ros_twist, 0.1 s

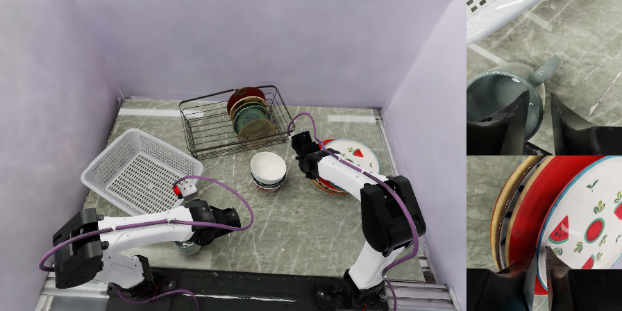R 388 -255 71, 56 -36 -75, 29 -76 58, 11. L 161 158 79, 53 33 -78, 51 -86 -1, 28. Camera -122 24 903, 55 3 -83, 5 -100 -1

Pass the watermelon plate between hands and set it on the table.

right_twist: {linear: {x: -0.004, y: -0.012, z: 0.044}, angular: {x: -0.19, y: -0.03, z: -0.02}}
right_gripper: {position: 0.000}
left_twist: {linear: {x: -0.011, y: 0.043, z: 0.162}, angular: {x: 0.33, y: 0.05, z: -0.24}}
left_gripper: {position: 0.028}
